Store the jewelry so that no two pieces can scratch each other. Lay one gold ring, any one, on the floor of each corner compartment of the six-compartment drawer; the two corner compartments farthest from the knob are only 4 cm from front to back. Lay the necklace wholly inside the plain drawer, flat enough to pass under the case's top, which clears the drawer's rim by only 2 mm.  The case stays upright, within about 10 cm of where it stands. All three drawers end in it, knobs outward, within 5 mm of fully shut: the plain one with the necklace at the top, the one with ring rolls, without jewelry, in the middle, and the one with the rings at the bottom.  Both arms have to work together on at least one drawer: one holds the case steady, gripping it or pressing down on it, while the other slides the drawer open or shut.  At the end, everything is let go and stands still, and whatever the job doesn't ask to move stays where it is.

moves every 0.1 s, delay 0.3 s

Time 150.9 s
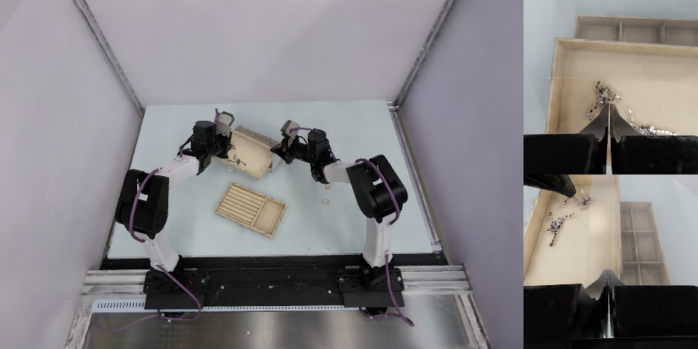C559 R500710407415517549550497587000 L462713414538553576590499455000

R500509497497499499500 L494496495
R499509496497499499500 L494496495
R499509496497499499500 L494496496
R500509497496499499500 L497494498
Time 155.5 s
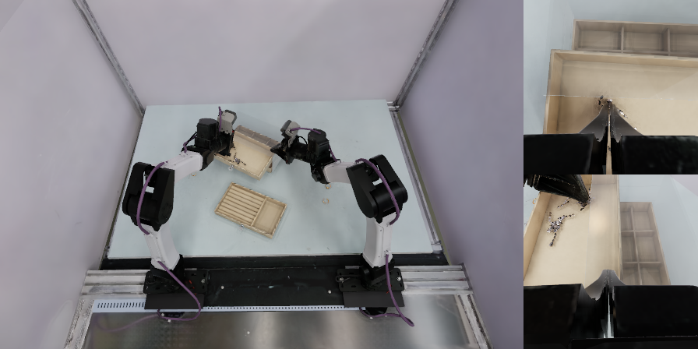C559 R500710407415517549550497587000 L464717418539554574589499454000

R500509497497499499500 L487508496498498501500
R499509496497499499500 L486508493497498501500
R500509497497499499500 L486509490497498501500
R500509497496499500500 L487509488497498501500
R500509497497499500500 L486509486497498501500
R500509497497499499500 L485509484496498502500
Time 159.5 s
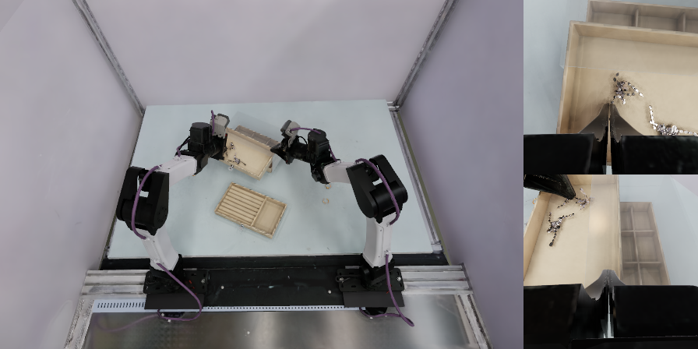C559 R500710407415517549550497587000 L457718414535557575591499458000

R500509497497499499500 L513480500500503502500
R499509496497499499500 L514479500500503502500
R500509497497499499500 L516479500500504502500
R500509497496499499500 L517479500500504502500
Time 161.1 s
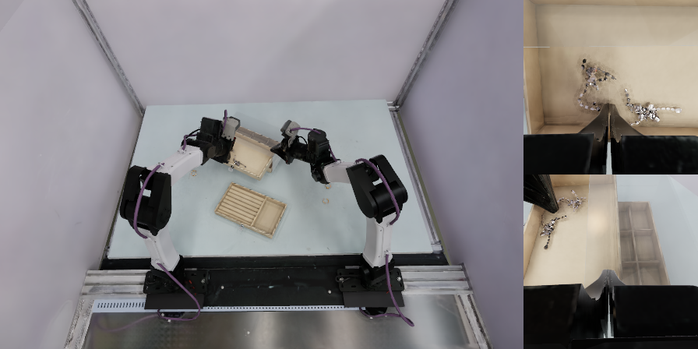C559 R500710407415517550550497587000 L461720406531576558588500452000

R500509497497499499500 L511499508
R500509497497499499500 L511499508
R500509497497499499500 L515499505502502499500
R500509497497499500500 L520499502502504499500
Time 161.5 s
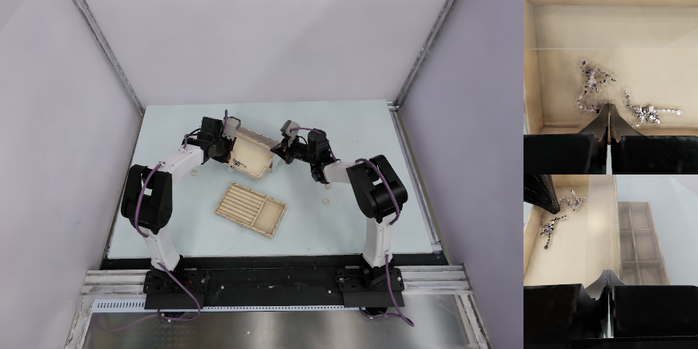C559 R500710407415517550550497587000 L462720406531576557588500452000

R500509497497499500500 L524500499502505499500
R500509497497499499500 L528500496502506498500
R499508497497499499500 L532500493501508497500
R499508496497499499500 L533500491501508496500
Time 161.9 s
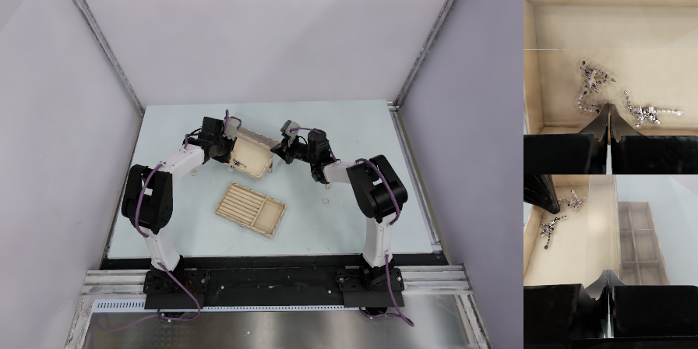C559 R500710407415517550550497587000 L462720406529577557588502453000

R499509497497499500500 L533500489500508496500
R500509497497499499500 L533500488500508496500
R500509497497499499500 L533500486500508495500
R500509497497499499500 L532500485499508495500
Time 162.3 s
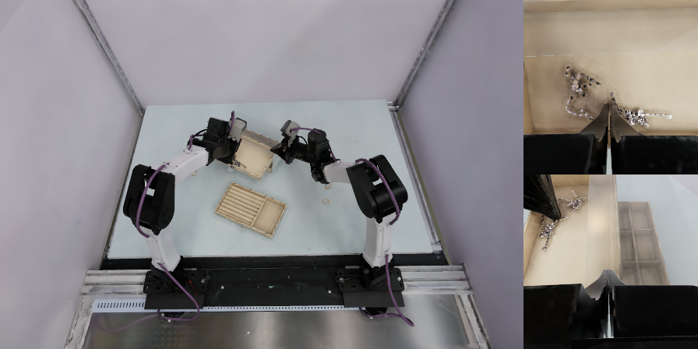C559 R500710407415517550550497587000 L466720405530576557586504449000

R500509497497499499500 L532500485499508495500
R500509497497499499500 L532500484499508495500
R500509497497499499500 L527501486499507495500
R500509497497499499500 L522500489499506495500
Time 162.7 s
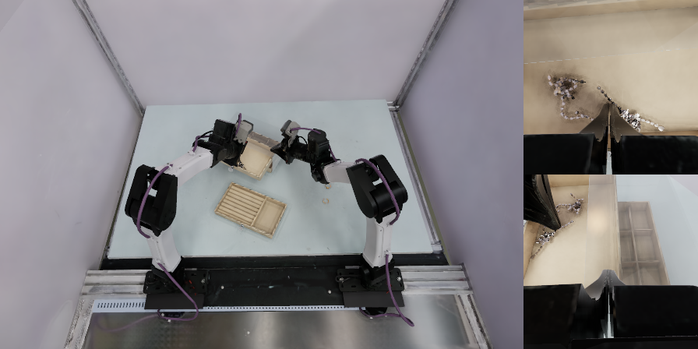C559 R500710407415517550550497587000 L471720403532576556584505445000

R500509497497499499500 L518500491499504495500
R499509496497499499500 L516500492499504495500
R499508496497499499500 L516501492498504495500
R500509497497499499500 L516500492498504495500
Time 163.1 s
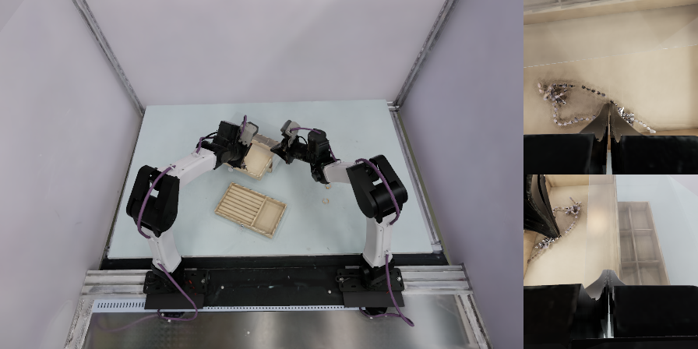C559 R500710407415517550550497587000 L474720401534576555582505443000

R500509497497499499500 L516500492498504495500
R500509497497499499500 L515500492498504495500
R500508497497499499500 L513500493499503496500
R500509497497499499500 L507500497499502497500
R500509497497499499500 L504500499
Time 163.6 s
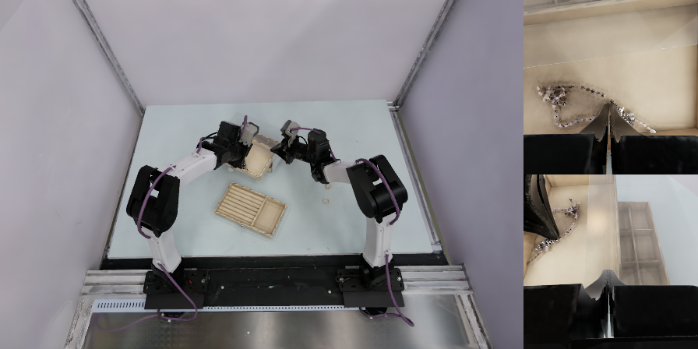C559 R500710407415517550550497587000 L476720400536576554581504442000

R500509497497499499500 L503500499
R500509497497499499500
R500509497497499499500
R499508497497499499500
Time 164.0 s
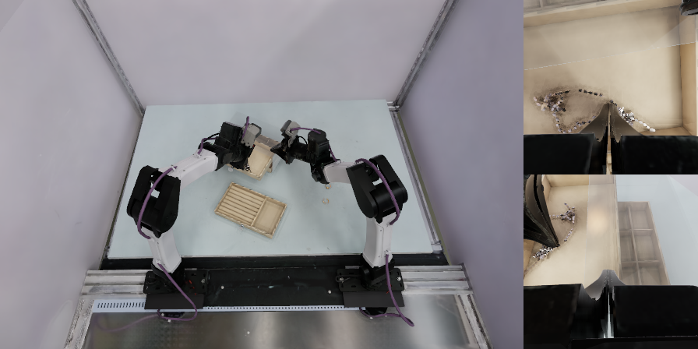C559 R500710407415517550550497587000 L478720399539576552580501440000

R500509497497499499500
R500509497497499499500
R500509497497499499500 L499490501503499499500
R500509497497499499500 L499480501505499498500
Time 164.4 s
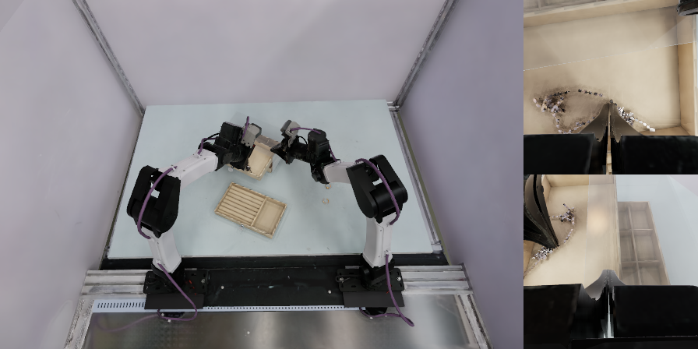C559 R500710407415517550550497587000 L478720399540576552580500440000

R500509497497499500500 L497478504506502498500
R500508497497499499500 L495475507506504498500
R499509496497499499500 L491475513507506499500
R499509496497499499500 L488476517507508500500
R500509497497499499500 L486476521508509500500
R500508497497499499500 L484476525508508501500
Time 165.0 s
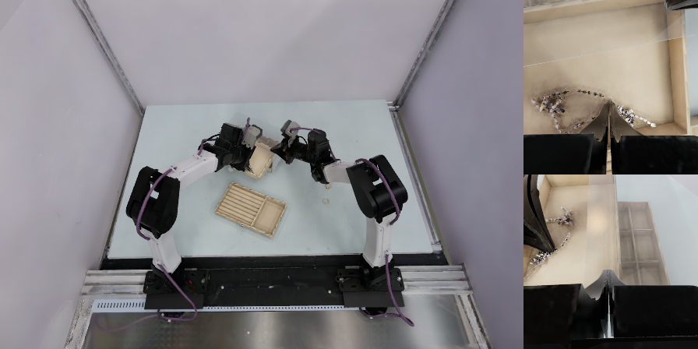C559 R500710407415517550550497587000 L480720397542576550578498437000

R500509497497499499500 L483476529509508501500
R500509497497499499500 L482477531510508502500
R500509497497499499500 L481477533511507502500
R500508497497499500500 L481477534511507502500
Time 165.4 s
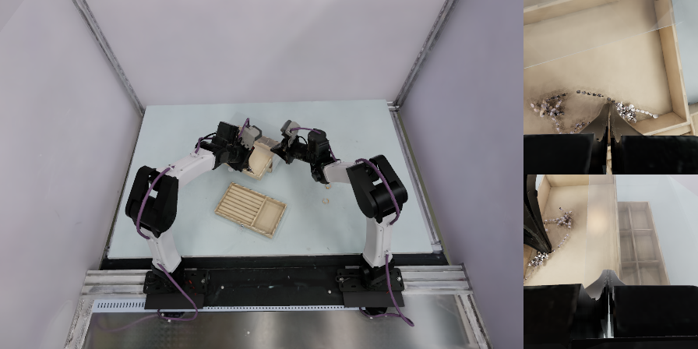C559 R500710407415517550550497587000 L479720396549576543571495430000

R499509496497499499500 L480478537512506502500
R500508497497499499500 L479478538512506502500
R499509497497499499500 L478478540513502502500
R500509497497499499500 L478479541513499503500
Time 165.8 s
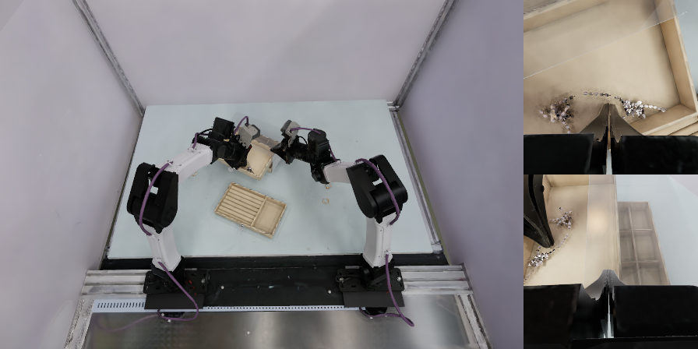C559 R500710407415517550550497587000 L477720398553576537564493423000

R500508497497499499500 L478479542513497503500
R500508497497499499500 L478479543513495503500
R500508497497499499500 L476480544513494503500
R500509497497499499500 L475481544513493503500
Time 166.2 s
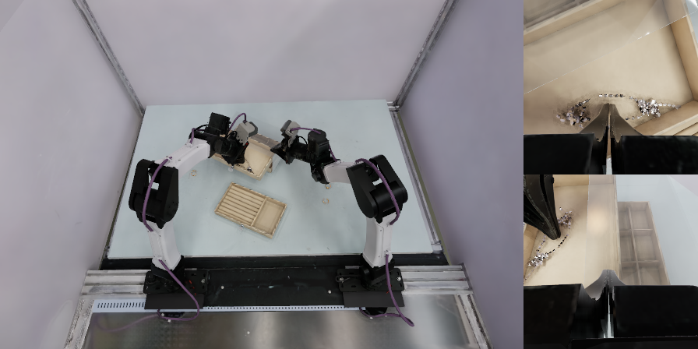C559 R500710407415517550550497587000 L475720401556576534559492420000

R500509497497499499500 L475481544513493503500
R500508497497499500500 L474481544513493503500
R499508497497499499500 L476482540513493504500
R499509496497499499500 L477482536512494504500
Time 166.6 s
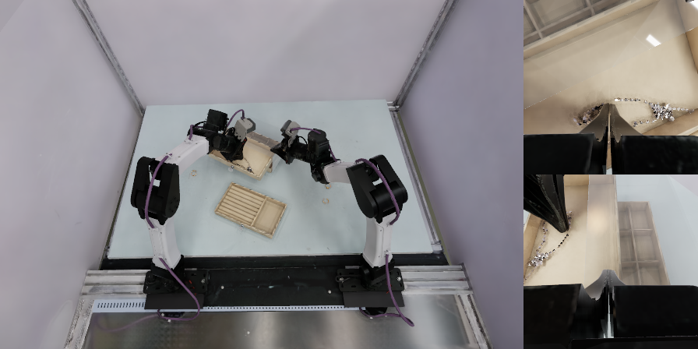C559 R500710407415517550550497587000 L474720405556575535560493420000

R499509496497499499500 L479482533512494504500
R500509497497499499500 L479482532512494504500
R501509497497499499500 L479482531512494504500
R500509497497499499500 L479482531512494504500
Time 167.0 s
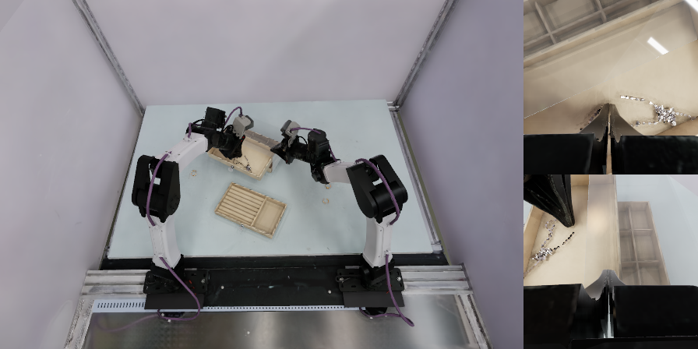C559 R500710407415517550550497587000 L473719408556574537561493421000

R500509497497499499500 L482482529512495504500
R499508497497499500500 L488483523510497503500
R500509497497499499500 L498484514508499501500
R500509497497499499500 L506486508506501499500
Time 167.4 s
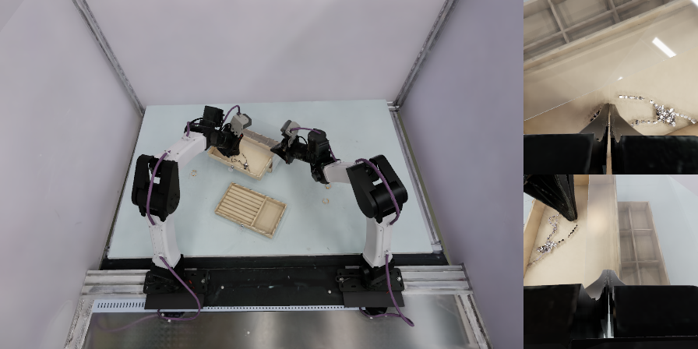C559 R500710407415517550550497587000 L469719411553575540564496423000

R500509497497499499500 L507490503503501498500
R500509497497499499500 L506493499502502498500
R500509497497499499500 L506494498
R500509497497499499500 L505495498
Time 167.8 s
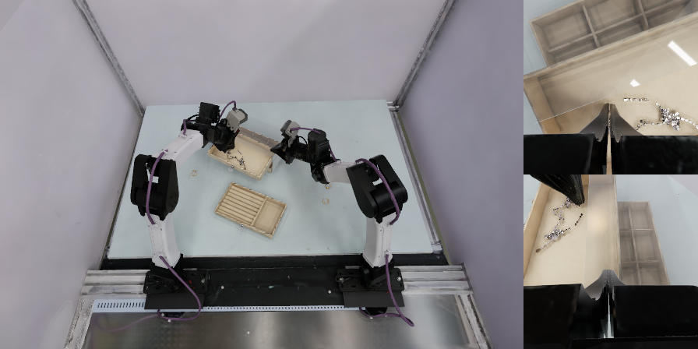C559 R500710407415517550550497587000 L466717416549574547566503425000

R499509497497499499500 L504495497
R499509496497499499500 L503496497
R500509497497499499500 L503496497
R500509497497499499500 L502496497
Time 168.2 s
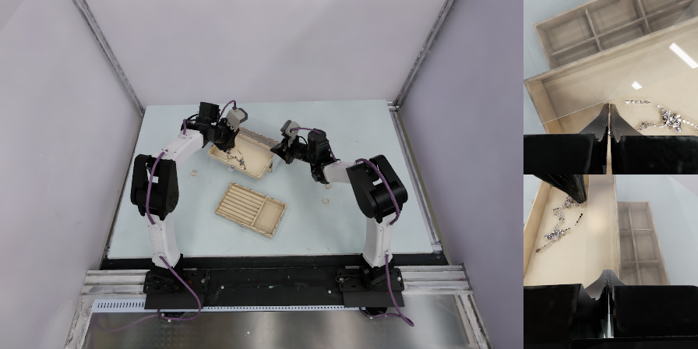C559 R500710407415517550550497587000 L466717417549573547566504425000

R500509497497499499500 L502496498
R500509497497499499500 L501496498
R500509497497499499500 L501497498
R500509497497499499500 L500498498
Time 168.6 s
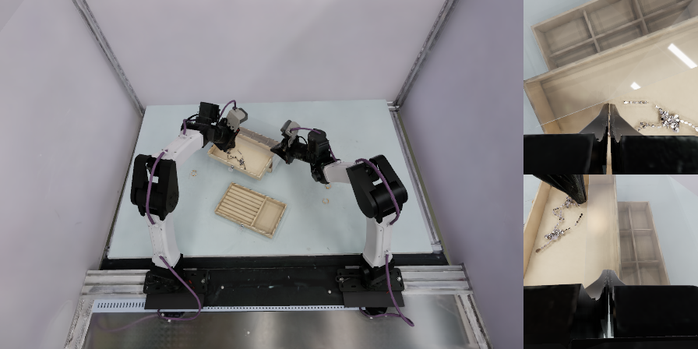C559 R500710407415517550550497587000 L467716416551572547565503424000

R500509497497499499500
R500509497497499499500 L500503498
R500509497497499499500 L500504498
R499509497497499499500 L500504498
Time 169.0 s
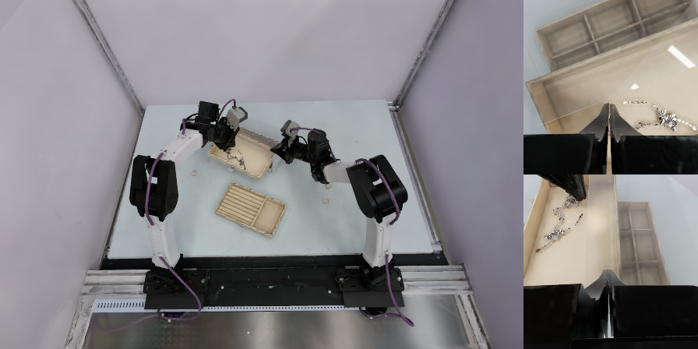C559 R500710407415517550550497587000 L467714416551571548565504424000

R499508497497499499500 L499504499
R500509497497499499500 L499504499
R500509497497499499500 L499504499
R500509497497499499500 L498492496501499500500
R500508497497499499500 L498480493503499499500
R500509497497499499500 L497478487505496498500
R500509497497499499500 L496478482505493496500
R500509497497499499500 L495487479504489495500
R500509497497499499500 L495494483504487494500
